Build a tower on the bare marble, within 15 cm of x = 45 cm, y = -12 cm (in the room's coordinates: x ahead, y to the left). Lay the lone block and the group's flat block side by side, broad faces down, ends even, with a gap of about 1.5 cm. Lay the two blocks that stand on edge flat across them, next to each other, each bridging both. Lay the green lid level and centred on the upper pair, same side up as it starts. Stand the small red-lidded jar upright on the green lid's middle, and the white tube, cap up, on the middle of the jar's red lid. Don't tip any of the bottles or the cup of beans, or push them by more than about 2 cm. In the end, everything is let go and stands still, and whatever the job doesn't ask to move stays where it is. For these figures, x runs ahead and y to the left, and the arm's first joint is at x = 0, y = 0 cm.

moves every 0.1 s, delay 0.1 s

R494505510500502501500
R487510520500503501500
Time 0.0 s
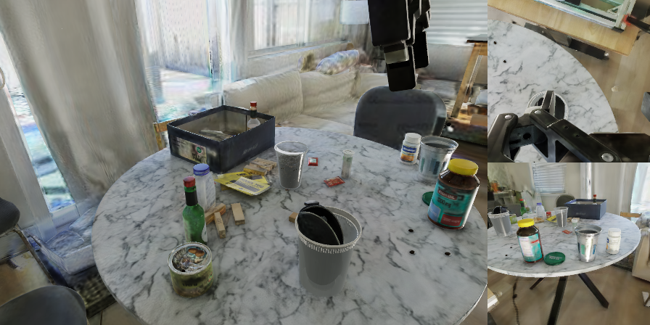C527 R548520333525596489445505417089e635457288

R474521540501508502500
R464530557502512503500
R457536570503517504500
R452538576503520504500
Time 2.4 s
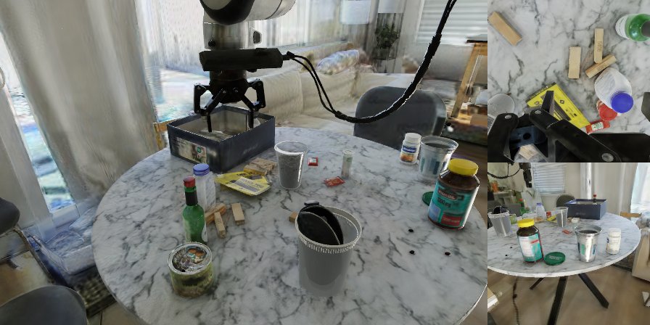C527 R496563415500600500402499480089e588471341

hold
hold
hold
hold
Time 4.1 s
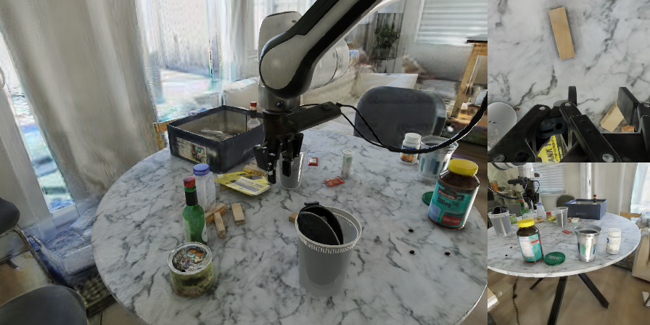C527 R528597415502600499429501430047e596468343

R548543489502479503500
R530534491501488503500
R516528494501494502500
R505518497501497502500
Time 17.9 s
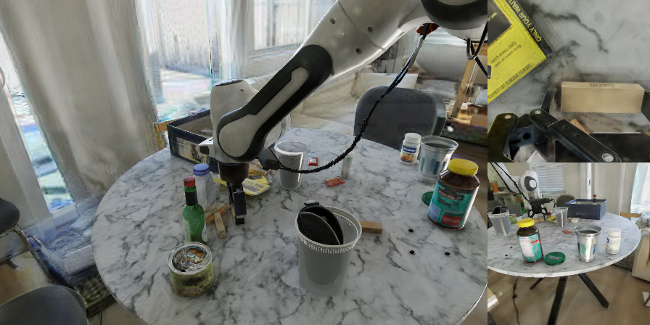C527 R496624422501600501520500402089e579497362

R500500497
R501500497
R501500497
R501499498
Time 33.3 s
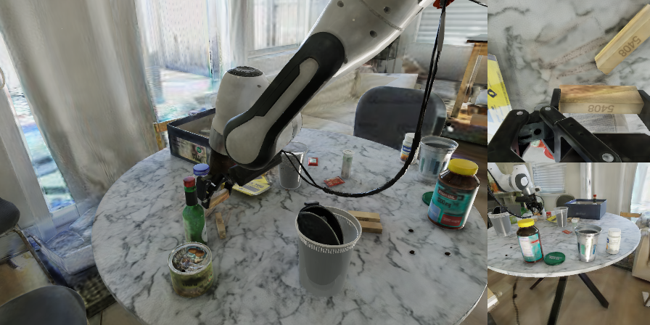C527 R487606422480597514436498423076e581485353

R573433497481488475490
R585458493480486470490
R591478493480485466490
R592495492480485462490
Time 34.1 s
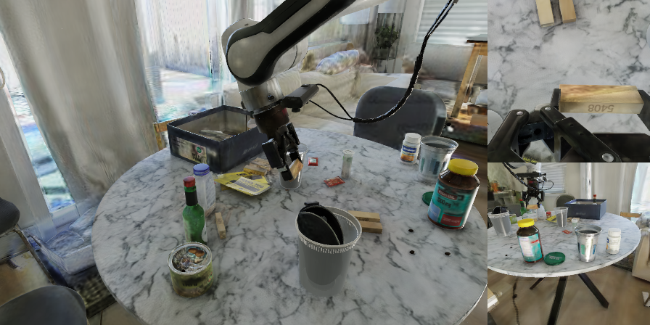C527 R540592414547585478461498408076e586482355

R591512492489485458490
R590515493491486461490
R589518494493487463490
R577524497496489470490
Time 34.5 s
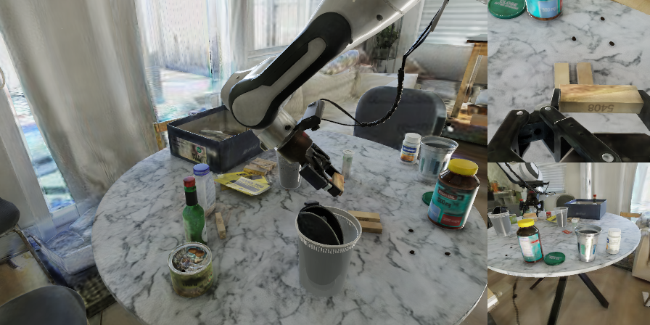C527 R566599410578558478474498403076e581489358

R565529500498491475490
R542526502500496485490
R524524503502499492490
R510512507504500496490
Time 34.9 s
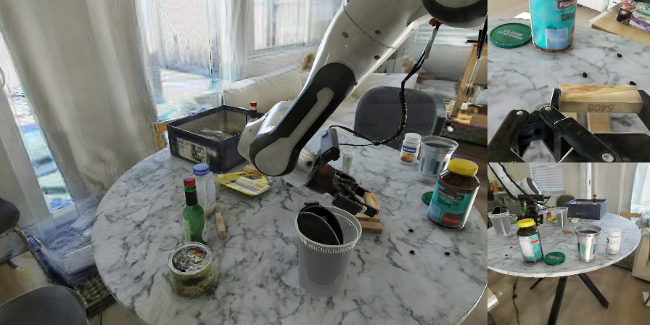C527 R581610406588542479479495402076e579495361

R504503509505500498490
R501497510506500498490
R501495511506500498490
R501495510506500498490
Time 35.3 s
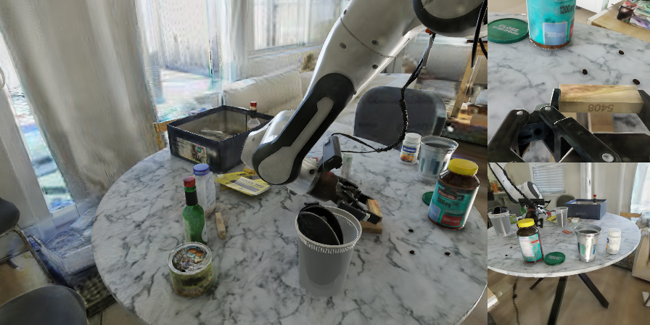C527 R582612406588542478479495402076e578497362

R501495510506500498490
R501495510505500498490
R501496507503499498490
R501497504
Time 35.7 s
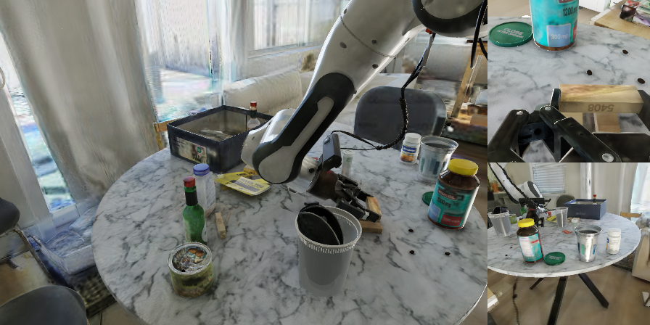C527 R582611408588542480478499402076e578497362

R501498501
hold
hold
hold
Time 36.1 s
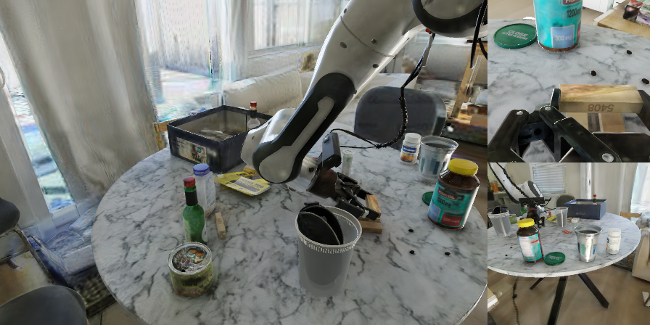C527 R582611409589542481479500402076e578497362

hold
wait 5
R499508501500501500490
R497516502
R497519503
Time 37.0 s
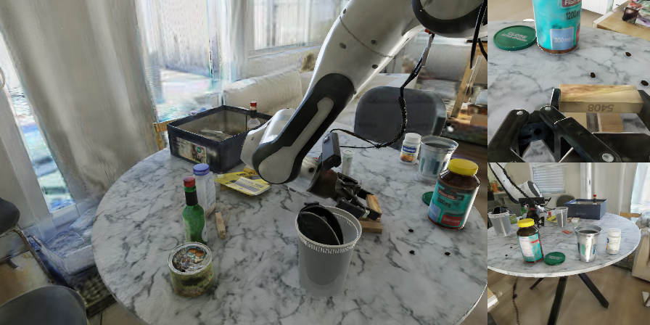C527 R583611409589541481479500402076e578498362

R496520504502501501490
R497519502501501501490
R498517501
R498513501
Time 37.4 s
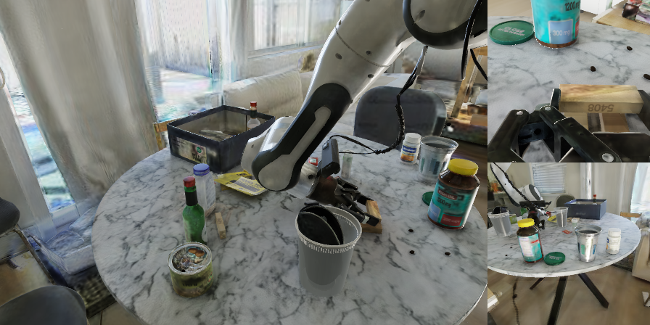C527 R583616408590540480478499402076e577501363

R497510502
R496508503
R496507504502500503490
R496507504502500503490
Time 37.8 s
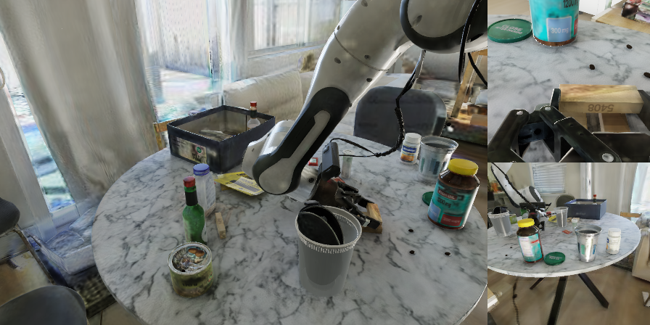C527 R583616408590539480478499402076e577502364

R496507504501499503490
R497505503
R498504501
R499502501
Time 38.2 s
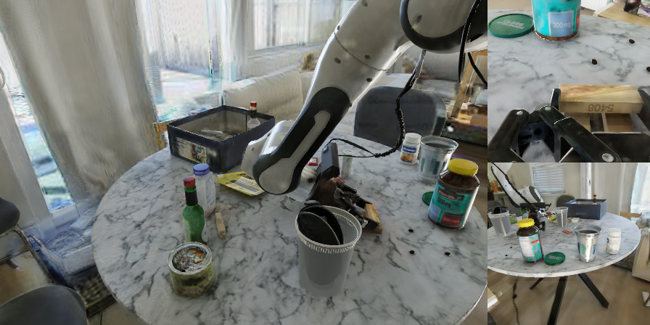C527 R582618409589541481479500402076e577502364

hold
hold
hold
hold
R500500500500500500514
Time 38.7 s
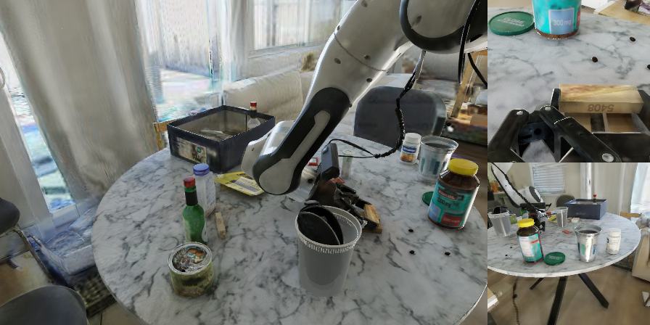C527 R582618409589542481479500402076e577502364

R500499500500500500513
R500499500500500500513
R500499500500500500507
R494490501499501499500
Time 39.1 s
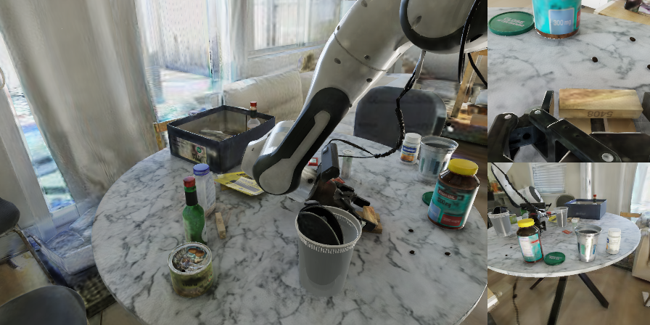C527 R582618409589542481479500402089e577502363

R488481501
R472472500499501503500
R459465497498500507500
R443466492500497520500
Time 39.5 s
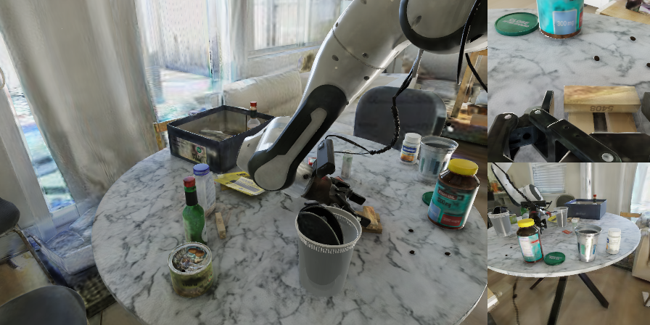C527 R576615411588544482480501402089e577499362

R433468489502494532500
R432473487503492540500
R438475483503492543500
R448479480502492543500
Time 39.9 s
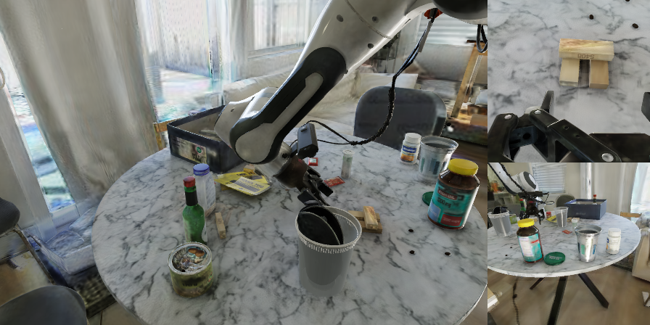C527 R552609411569572492488500401089e580489356

R454484478501492542500
R458488477500491542500
R459490477500491542500
R459490477500491542500
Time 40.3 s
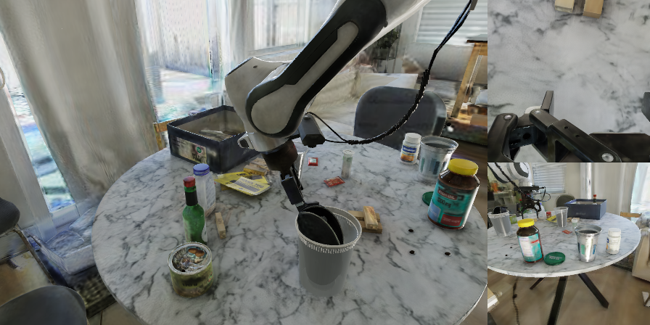C527 R534607409531595498497499400089e591476350

R460490477500490541500
R458492478499490541500
R456494480498490541500
R452496483497491541500
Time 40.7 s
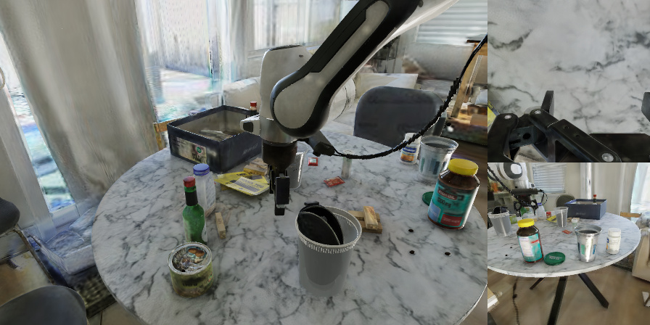C527 R517606404487599497508498400089e599471349

R449497486496491541500
R438499494495491541500
R427499501493491543500
R438505519492492537500
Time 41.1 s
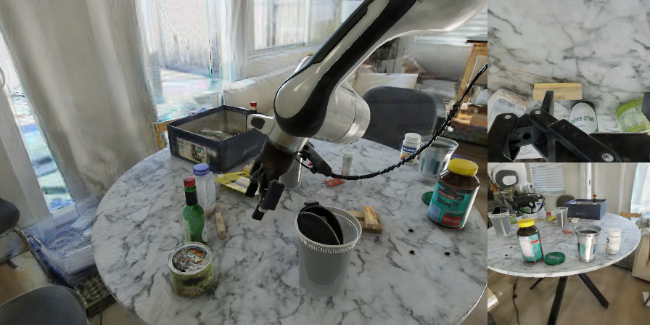C527 R501605400451587491519500402089e609479360

R451508537491493533500
R468516537494497522500
R478520526497499512500
R484513510498499506500
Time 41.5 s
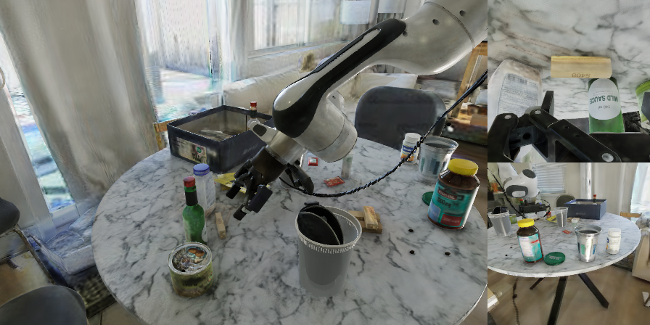C527 R492611409433573484522499403089e617496376

R486502501500499503500
R490495500
R493493501
R496494502
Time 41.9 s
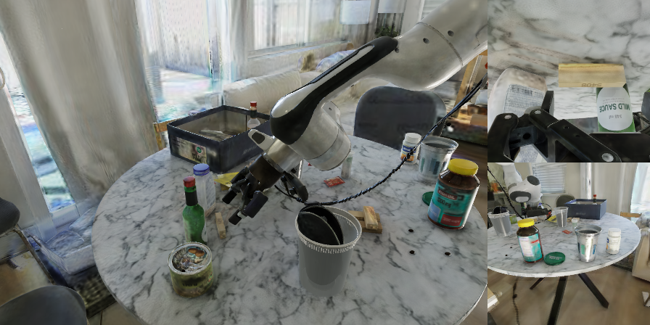C527 R489613409432571482523498403089e617502380

R497494502
R498495501
R499496500
R500497499
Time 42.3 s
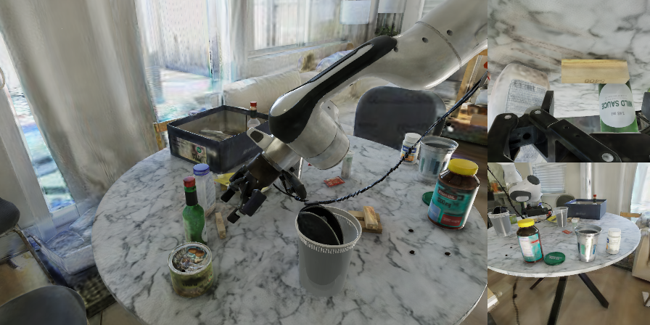C527 R488612409431571483523499403089e617502380

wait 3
R502500499
R502500499
R502500499
R502500499
R502500499
R502500499
hold
hold
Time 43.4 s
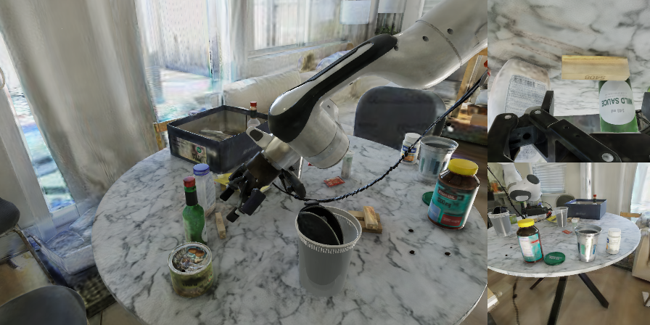C527 R489611409431571483523500403089e617501379

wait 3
R496509502500501500500
R490517503501502500500
R487523502
R482527500501502501500
R481524500
